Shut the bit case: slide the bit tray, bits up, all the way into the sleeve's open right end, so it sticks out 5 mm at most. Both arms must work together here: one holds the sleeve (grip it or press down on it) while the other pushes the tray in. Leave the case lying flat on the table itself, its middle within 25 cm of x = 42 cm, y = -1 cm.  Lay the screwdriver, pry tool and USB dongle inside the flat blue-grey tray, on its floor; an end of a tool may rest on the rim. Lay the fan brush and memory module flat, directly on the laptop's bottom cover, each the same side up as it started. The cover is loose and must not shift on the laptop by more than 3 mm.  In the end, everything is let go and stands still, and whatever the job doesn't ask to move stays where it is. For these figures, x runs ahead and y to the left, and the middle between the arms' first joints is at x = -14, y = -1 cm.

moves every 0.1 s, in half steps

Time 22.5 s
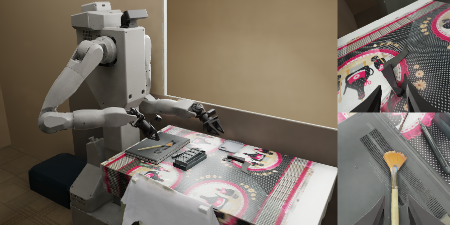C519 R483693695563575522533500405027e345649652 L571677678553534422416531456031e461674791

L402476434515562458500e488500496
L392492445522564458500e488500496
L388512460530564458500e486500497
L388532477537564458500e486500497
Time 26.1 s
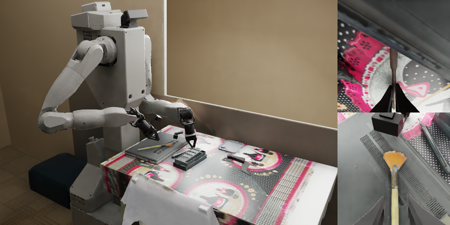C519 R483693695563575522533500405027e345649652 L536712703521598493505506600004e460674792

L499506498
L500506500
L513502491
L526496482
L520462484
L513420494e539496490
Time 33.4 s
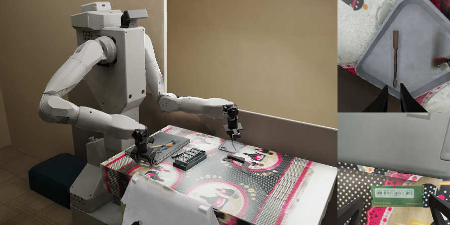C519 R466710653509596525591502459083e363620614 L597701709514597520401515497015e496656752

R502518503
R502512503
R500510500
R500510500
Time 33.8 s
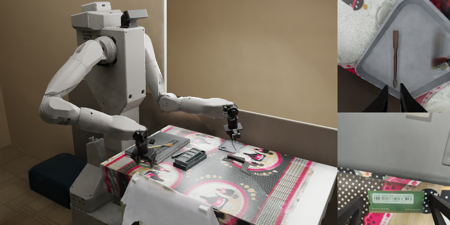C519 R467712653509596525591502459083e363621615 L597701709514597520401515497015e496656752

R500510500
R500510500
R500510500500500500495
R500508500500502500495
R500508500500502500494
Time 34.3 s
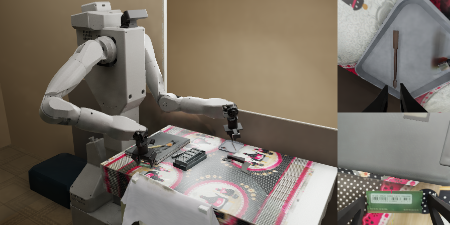C519 R467712653509596525591502459078e364622615 L597701709514597520401515497015e496657752

R498508501500500500494
R498508501498500501494
R496508501498500501494
R496506501498500501494
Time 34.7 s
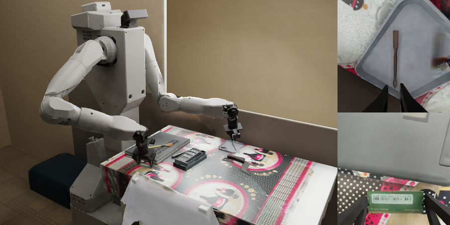C519 R467712653509596526591502459071e364622615 L597701709514597520401515497015e496657752

R496506501500500500494
R496506501499500498494
R496506501498502501495
R496506501498502501495
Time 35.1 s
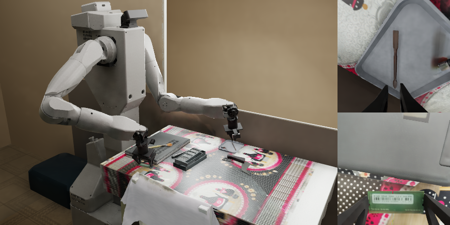C519 R467712653509596525591502459069e363621615 L597701709514597520401515497015e496657752

R497458499500500500507
R497412499
R497428499
R509468484495502496500
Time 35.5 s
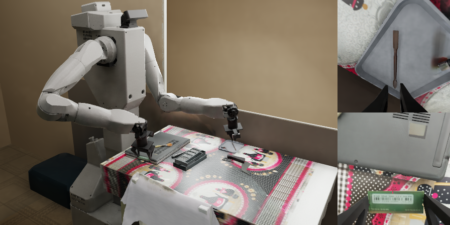C519 R467701654509596526591502459069e362617613 L597701709514597520401515497015e496657752

R504502488
R495508506
R500500500
R500500500
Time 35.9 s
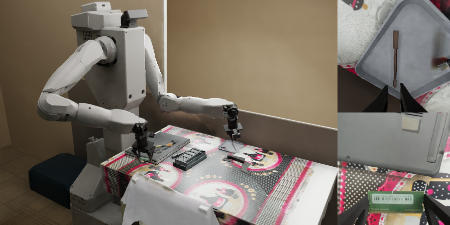C519 R467702654510596524591501459069e362617613 L597701709514597520401515497015e495657752

hold
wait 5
R511490519 L472494490499510496505
R523482540 L444486482496518491505
R532474558 L426486480495522489500
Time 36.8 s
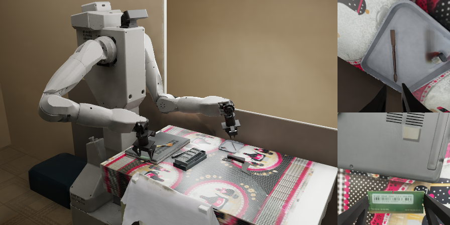C519 R469701658509597524591502458069e364619613 L593696707522596517402521505019e491660754

R526480542 L439506486498514497500
R526486538 L442506486498514497505
R526492542 L440492483496518493505
R532492554499500498500 L431482477493524490500
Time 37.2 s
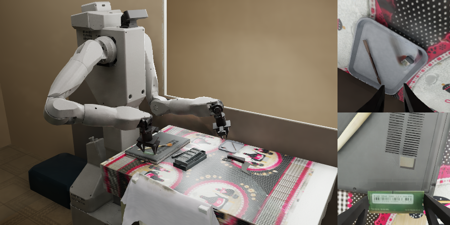C519 R473699666509597524590502457069e369624614 L582695704528595512405526517023e480665759

R527492547 L450494483494516495500e466520535
R517504532 L443508488496514498505e468520539
R510518515 L442502489495518496505
R510526510e508528519 L436492488494522495500
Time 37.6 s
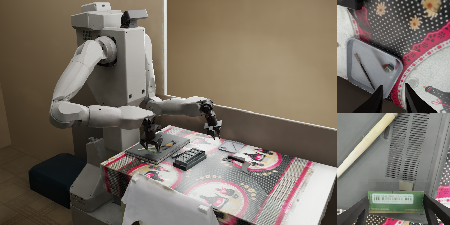C519 R477700672510596524591501458069e374628616 L570694699532594505409530528027e473669765

R508518509e504524517 L449498489496516498500
R502516513 L445506487496516501505
R499514506 L438504484494520502505e474512537
R500514500 L428498479494524502500e473512542
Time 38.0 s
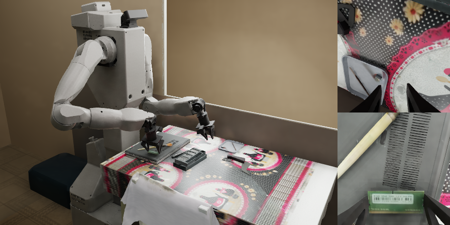C519 R478703674510596524591501458069e374631619 L558693695533594496414531540031e466671770

R501510497 L452502489496516501500
R499506498500502500514 L455508494496514505500
R500502500500500500514 L442510486496520508500
R500502500500500500510 L430506479494524509500e483506531
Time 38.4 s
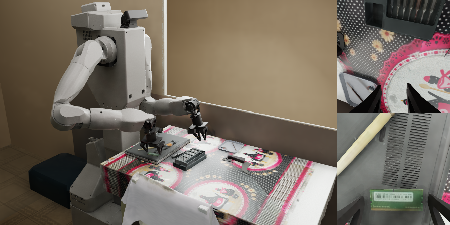C519 R478704673510596524591501458081e374631619 L547694692528595489419530550031e462672775

R501470497 L425510478493524512506e487506531
R501440497 L431514484496524512506
R501432502 L444514492498520511500
R508456490e497494495 L441514487498520516500
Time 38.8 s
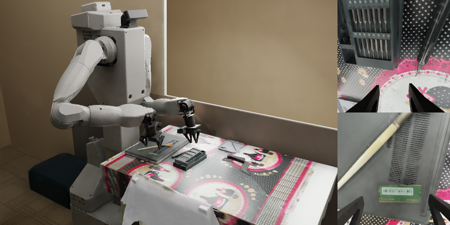C519 R478695674510596525591502458081e374629617 L534696688518597483426524562036e459673779

R504486492e495504503 L440514483498520518500e505502514
R494504502 L451512485498516516500e512500514
R488508508 L472510495500512510500
R495504503 L487512499499506506500
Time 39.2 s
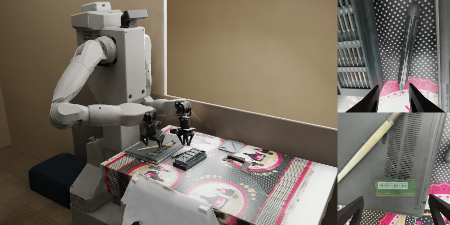C519 R478694673511597524591501458081e373629617 L524699685506598481431518570036e460673781

L485514496499506506500
L481516493500506507500e517500515
L484514494499504506500e523500516
L493514500499504503500
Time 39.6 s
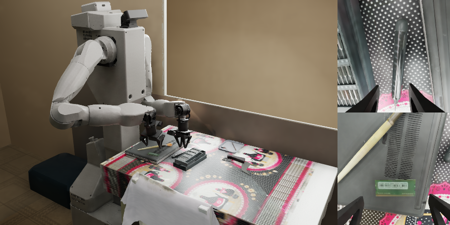C519 R478694673511597524591501458081e373629617 L520701684500598480434515573036e462673783

L500510500501502502500
Re496510508 L492510496501504504500
Re497512509 L489510495e514500510
L491506497498502504500e519500514
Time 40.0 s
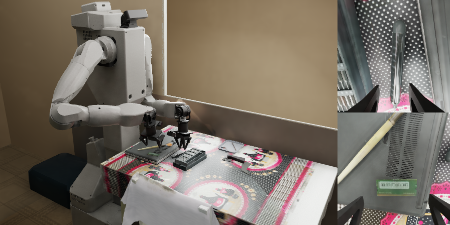C519 R477694673510596524591502458081e373630618 L518703684498598480435514575036e463673784

hold
L509502503
L504500499
hold
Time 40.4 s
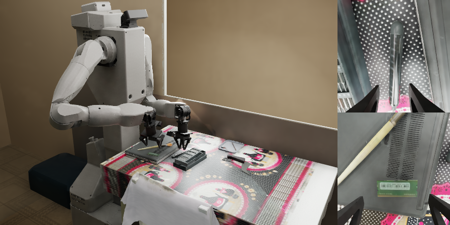C519 R477694674510596525591502458082e373631618 L518704684497598480435514575036e464673785

hold
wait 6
L498520494501502504500
L496542491501504512500
L497542492500502510500
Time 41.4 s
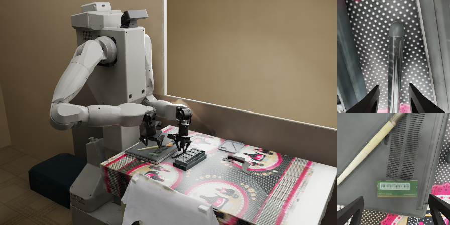C519 R477694674510596524591501458082e373631619 L518709683493598480435511575036e465673785

L498526494
L496510498500502500472e516498509
L497504499500502500472e516498509
L501502502502502499485
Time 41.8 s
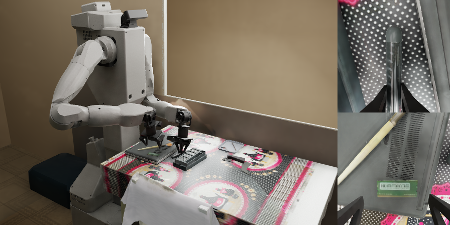C519 R477694674510596524591501458082e373631619 L517711682492597479436511576017e466673785

L505500504502500499492
L501500502500500500492
L501502502500500500492
L506496498
L513488494
L511440495
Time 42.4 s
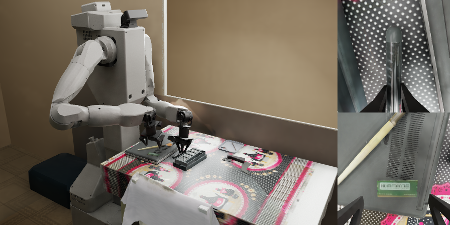C519 R477694674510596524591501458082e373631619 L518710682491598481436509576017e467673784

L507394496e547492495
L505414489e540492499
L512462492
L506500501
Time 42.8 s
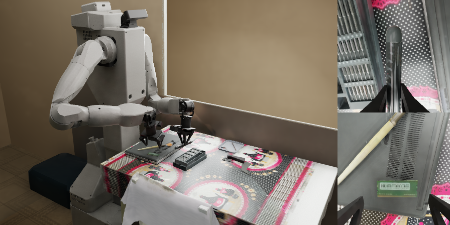C519 R477694674510596524591501458082e373631619 L521696681493597478435512575017e473672783

L491510504
L493504500
hold
hold
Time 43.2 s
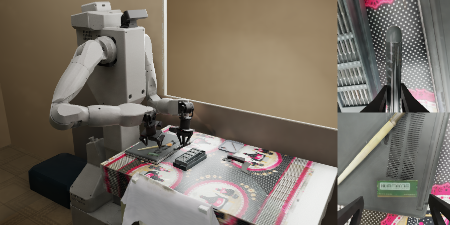C519 R477694674510596524591501458082e373631619 L520697682492598480435511575017e473672784

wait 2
L514498500500496500490e504500495
L553498503501484497490e510496486
L608496509499468496490e518494473
L658492519497454492490e529490461
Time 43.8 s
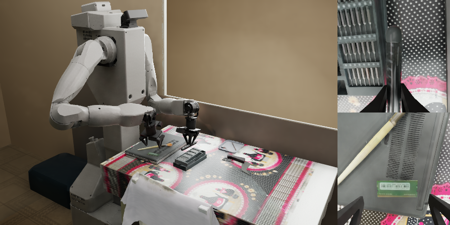C519 R477694674510596524591501458082e373631619 L534698684497598479425511565017e475671781

L682488529496446491490e535486452
L683492542497440495490e537484448
L675498555496440498490e537480448
L658502565497442499490e536480449
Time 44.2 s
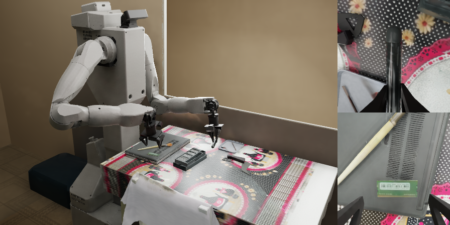C519 R477694674510596524591501458082e373631619 L571697696510597479405516528017e482668772

L633508567498448501490e532480454
L603512559497456502490e526482460
L570512542497468502490e519486468
L536508521498482504490e510490479
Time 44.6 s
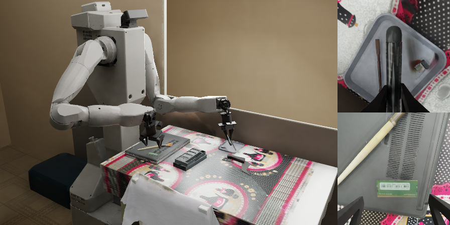C519 R477694674510596524591501458082e373631619 L591700709514597482401514499017e487665766

L510502500499494503490e505496489
L503498493
L501496494
hold
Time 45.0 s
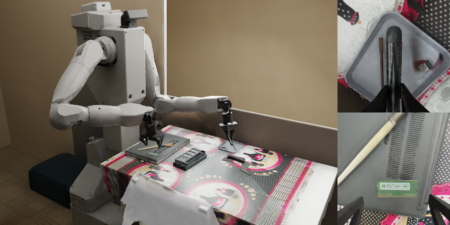C519 R477694674510596524591501458082e373631619 L592700709514597482401514498017e487665765

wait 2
R528492495508504497500 L499518498499498503490
R558484490514508493500 L498536497499498506490
R571480488513510491500 L498546497500500507490
R573484489513510491500 L499536498e510500518
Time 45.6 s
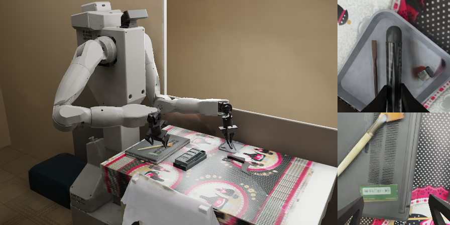C519 R487692671515594532588502453082e377634620 L591707708510598482401510497017e488664764

R572486492515510490500 L502524499e511502524
R571490491515510490500 L506516508
R571494491515508490496 L507512514502498499514
R574498491515508490500 L503508508500498500511
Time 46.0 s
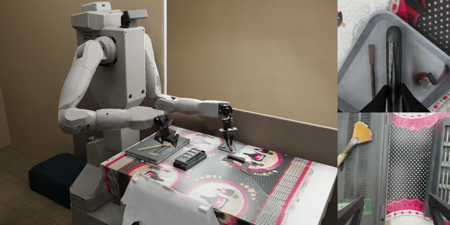C519 R501690669523589540585501448080e383639623 L591709707511598482401510498022e489664767

R572498492514510488500e535536530 L502502503500500500509
R574498491514510488500e534536532 L501474502e513500520
R568504493512510489500 L499450503e519498524
R557512498512508492500 L507442510
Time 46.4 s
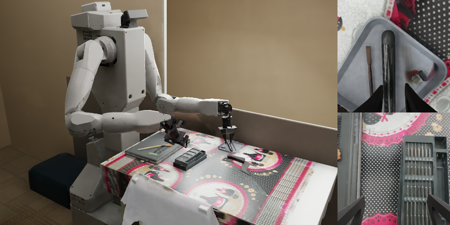C519 R516689666533583545582499442078e390644628 L590704707509598482400509498027e491664769

R542506501509506496500 L514454510
R532510498507504496500 L508480504
R528510495504504495500 L502498503
R523514494505504497500 L499502503
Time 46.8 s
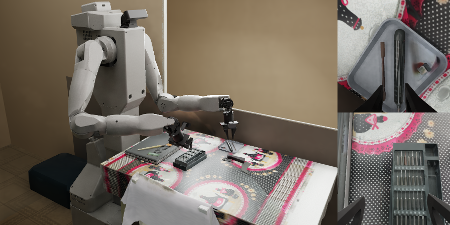C519 R522692666536580548580500440078e394647631 L592698707511598481401511498027e492664769

R519510497 L498504504
R518508498503502498500 L498504504
R516506499 L499504503
R514508500502502496500
